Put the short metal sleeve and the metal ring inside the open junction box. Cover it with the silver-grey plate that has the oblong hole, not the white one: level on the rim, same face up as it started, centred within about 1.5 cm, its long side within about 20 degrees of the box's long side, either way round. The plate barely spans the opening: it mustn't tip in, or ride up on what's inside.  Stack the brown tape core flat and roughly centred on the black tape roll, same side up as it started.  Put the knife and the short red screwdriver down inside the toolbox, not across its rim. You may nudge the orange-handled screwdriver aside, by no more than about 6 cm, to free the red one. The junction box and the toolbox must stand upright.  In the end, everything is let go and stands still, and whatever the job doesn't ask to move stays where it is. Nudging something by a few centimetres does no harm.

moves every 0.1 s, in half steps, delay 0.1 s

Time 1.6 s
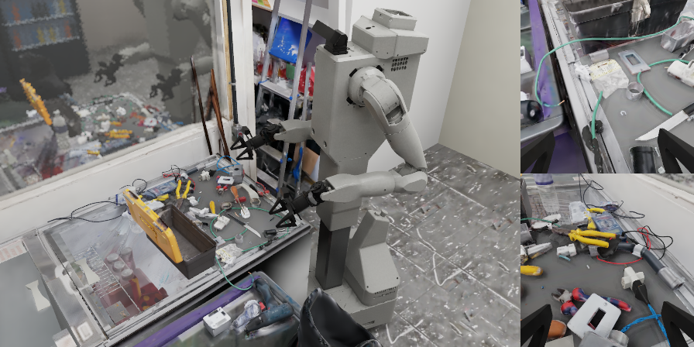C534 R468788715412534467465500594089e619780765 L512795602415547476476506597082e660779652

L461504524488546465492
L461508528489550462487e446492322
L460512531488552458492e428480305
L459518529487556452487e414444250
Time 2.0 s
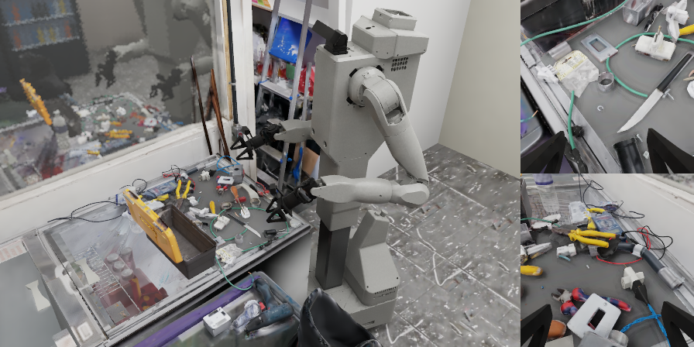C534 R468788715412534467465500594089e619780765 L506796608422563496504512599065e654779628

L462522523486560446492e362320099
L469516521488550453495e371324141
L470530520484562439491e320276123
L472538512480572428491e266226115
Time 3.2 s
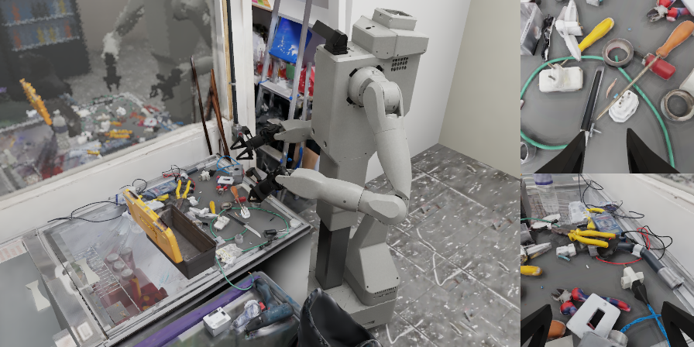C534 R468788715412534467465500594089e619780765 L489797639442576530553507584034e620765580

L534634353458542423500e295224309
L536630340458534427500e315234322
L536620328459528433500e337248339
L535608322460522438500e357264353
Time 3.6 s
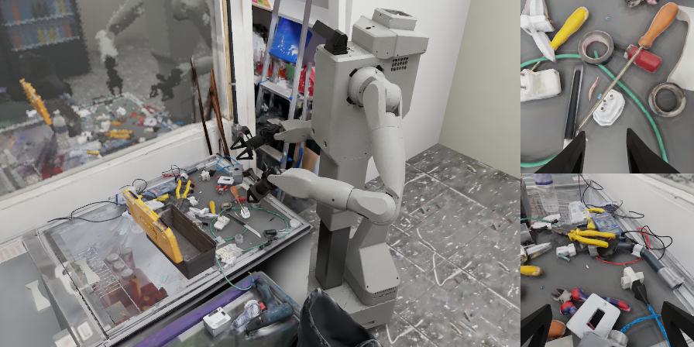C534 R468788715412534467465500594089e619780765 L489802644453581534563504577034e609757572

L534596318461516444500e376280369
L533584319464510449500e394298384
L528572324467506457500e412318397
L524560331470504462500e427338411
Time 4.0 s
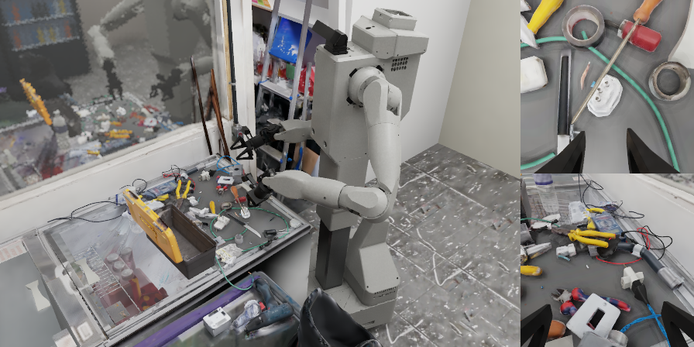C534 R468788715412534467465500594089e619780765 L490808642464587533569501572034e601748565

L519546343473500467500e441358426
L515534360477498474500e455380438
L509522380481496481500e465402451
L502512403484496486500e475424463
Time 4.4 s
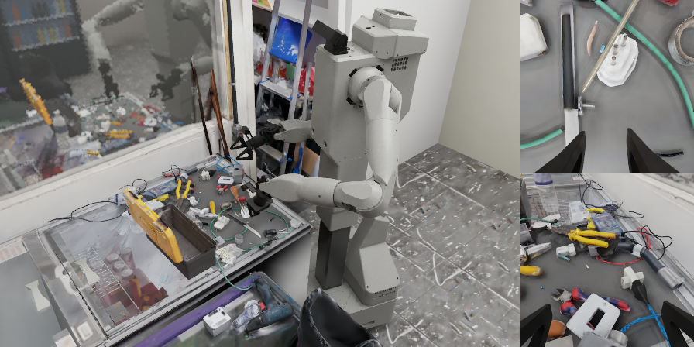C534 R468788715412534467465500594089e619780765 L493814632474593527571499570034e595737559

L497502429490496492500e483448475
L489492460495498499500e490470487
L490490487
L496496500
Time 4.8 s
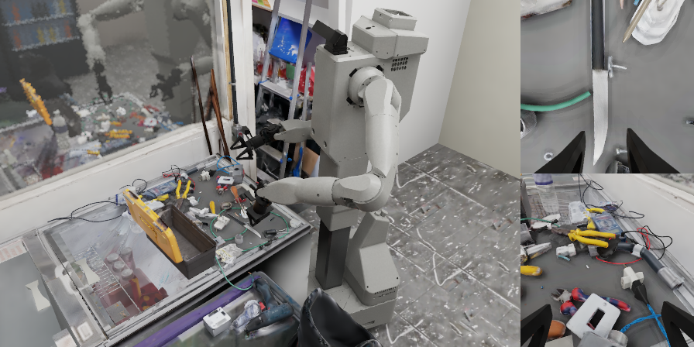C534 R468788715412534467465500594089e619780765 L494815620478595521570500572034e593729555

hold
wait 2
L498518504
L496532505
L496538505
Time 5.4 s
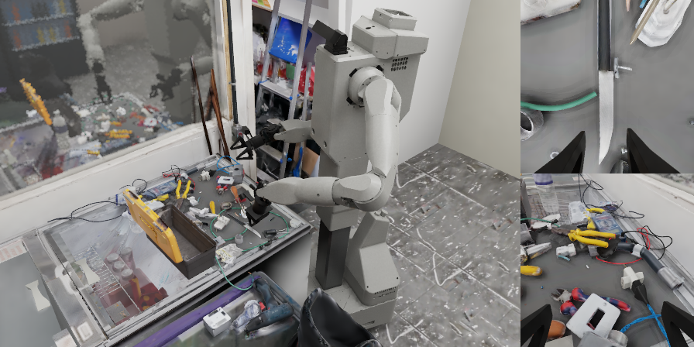C534 R468788715412534467465500594089e619780765 L492816620477595522570501572034e593729555

L502530503e483500503
L501522502e485494502
L497514499
L485506498
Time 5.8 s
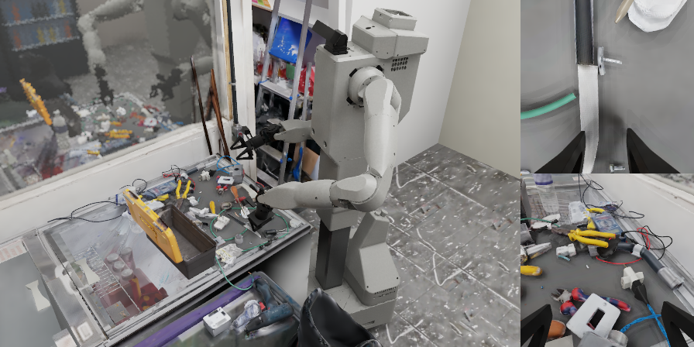C534 R468788715412534467465500594089e619780765 L495824622480595522570498571034e591730556

L489508497
L496514500
L497516499
L497514499
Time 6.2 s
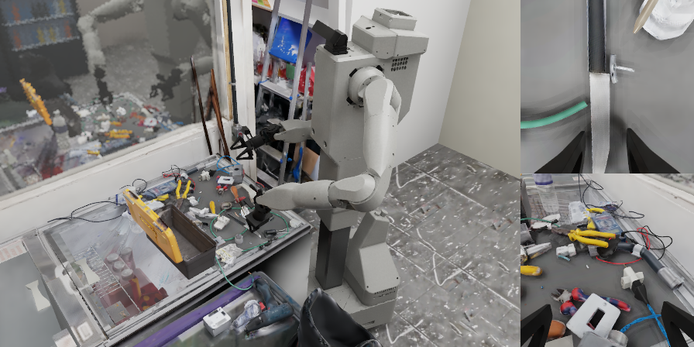C534 R468788715412534467465500594089e619780765 L493825621478595522570500572034e590730556

L500510500
L500506500
L500504500499500498475
L502504499499500498475
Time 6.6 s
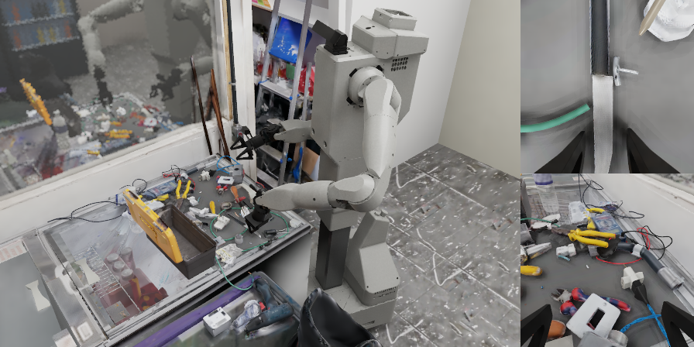C534 R468788715412534467465500594089e619780765 L492825620477595521570501572028e590731557

L505504504501500497487
L509504506503500498494
L509504506503500498494
L508504505501500497494
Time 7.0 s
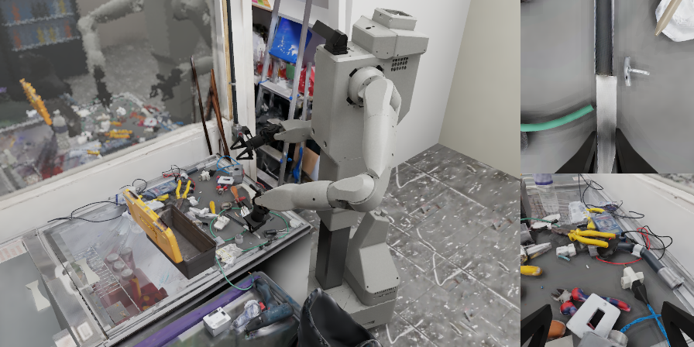C534 R468788715412534467465500594089e619780765 L491825620476595520569502572016e589731557

L507506503
L507504503
L505504504
L505504504
L504504502
L505504504
L505504504
L505504504
L505504504
L505504504
L505504504
L505504504
L505504504
L502490499
L497474495
L492438491
L479404480
L459368467496502509490
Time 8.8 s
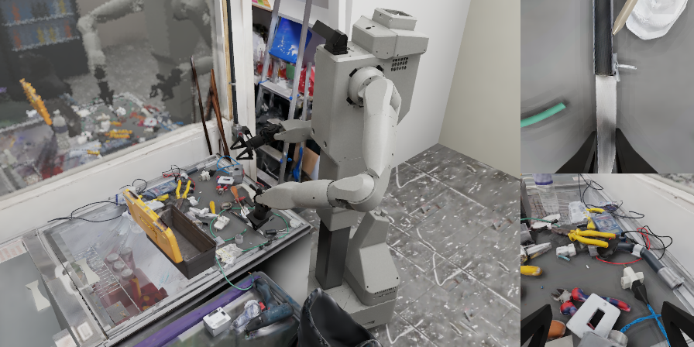C534 R468788715412534467465500594089e619780765 L496823624483596524571495571016e589729556

L438344449494500513490
L411356427489506513490
L391378414489512513490
L375398394487516513490e444426492
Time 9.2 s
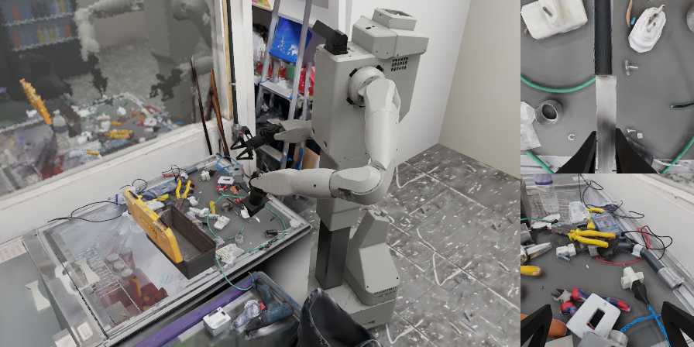C534 R468788715412534467465500594089e619780765 L489800617483596524573496568016e588718552

L367404389485518514490e437434501
L356406386486516516490e431448509
L354416387488512514490
L359438396491508512490
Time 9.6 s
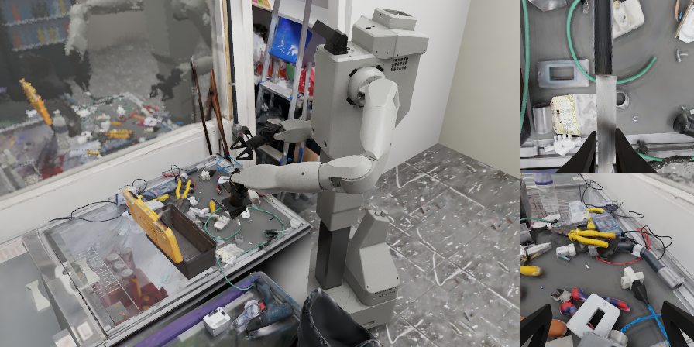C534 R468788715412534467465500594089e619780765 L470789599484596522581500559016e578709552

L365454402492506510490
L374470408492502510490e422514545
L385482415494500509490e422526552
L408500434497500507490
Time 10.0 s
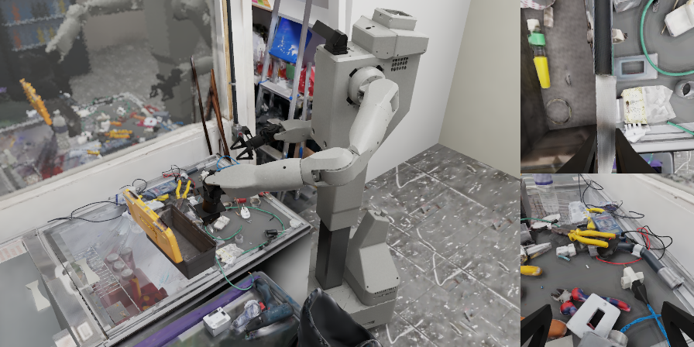C534 R468788715412534467465500594089e619780765 L447783580481596520583505555016e563707559

L429514445
L449510463
L464510482496500505490
L480510491e490520515
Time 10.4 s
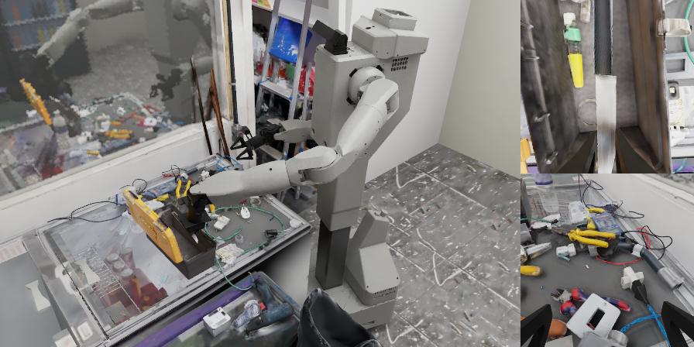C534 R468788715412534467465500594089e619780765 L436787572481596519584505555016e553711567

L487506487e498518508
L491502489
L490496487
L487486487497498507490
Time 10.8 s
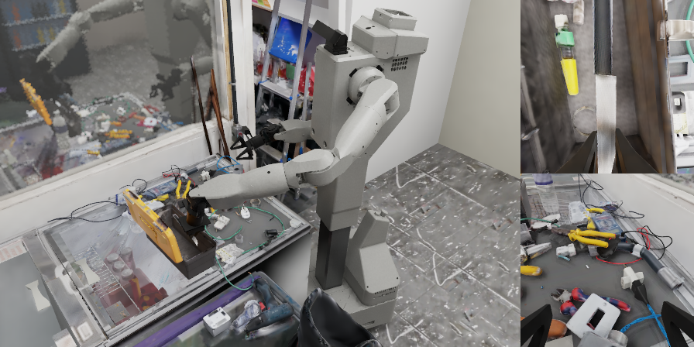C534 R468788715412534467465500594089e619780765 L436792574482596520584504554016e551715569

L486482485497498507490
L486480485498498504490
L486478488
L487478487497498507490
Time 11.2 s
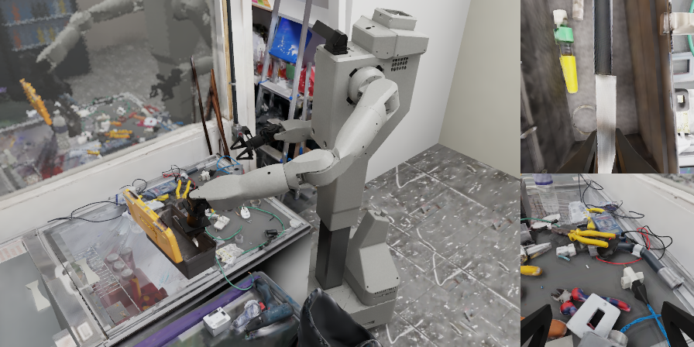C534 R468788715412534467465500594089e619780765 L436793573482597519584504554016e551715569

L486480488497498507490
L489484490
L492488495
L497492495
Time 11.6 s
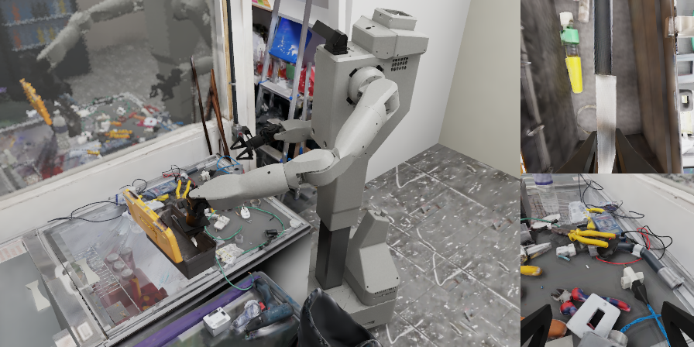C534 R468788715412534467465500594089e619780765 L435792572481596519584506554016e551715569

L498496497
hold
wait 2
L498528501
L498560501
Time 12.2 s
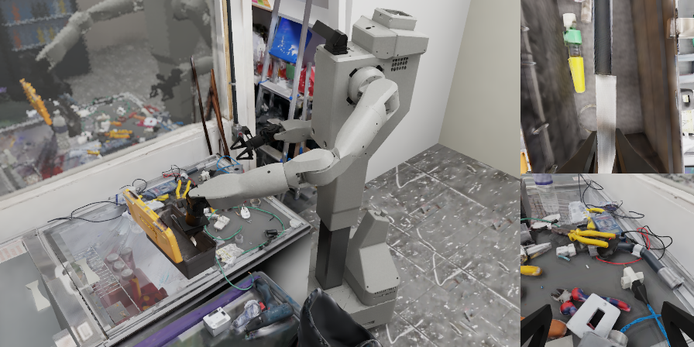C534 R468788715412534467465500594089e619780765 L434791572480596518584507555016e551715570

L500570500
L507586512
L508586514
L504574514
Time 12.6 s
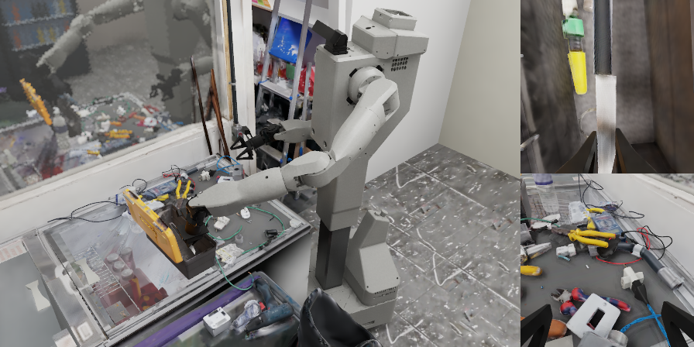C534 R468788715412534467465500594089e619780765 L433801570478596518583508555016e549719573

L504548507
L502538503
L502536503
L501536502
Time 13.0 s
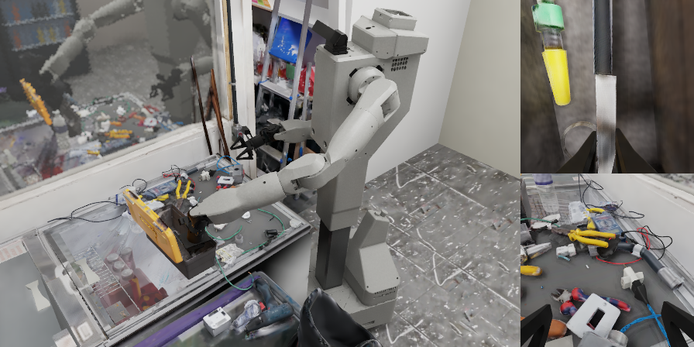C534 R468788715412534467465500594089e619780765 L434811571480596518583507555016e547724578

L503532505
L504530507
L506528506
L503524505
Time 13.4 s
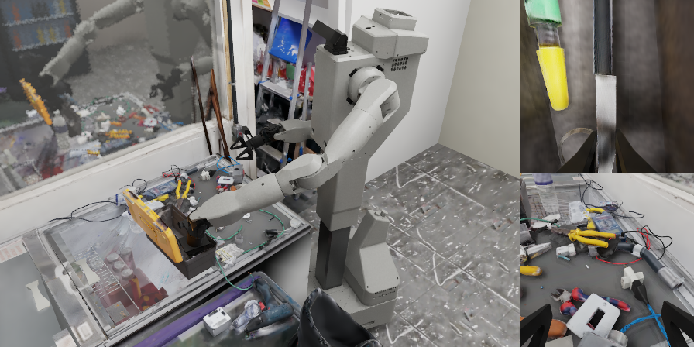C534 R468788715412534467465500594089e619780765 L433815571479596518583508555016e545726581

L503522505
L503522505
L503518505
L505514504500500500514
